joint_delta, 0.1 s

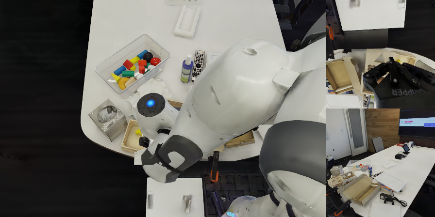R joints 54 11 -2 -157 -4 164 56, 236 296 186, -3 -6 -100, 5 100 -6, 0. Camera -10 293 1008, 45 -2 -89, -1 -100 1

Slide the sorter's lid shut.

R567518508478517565652499
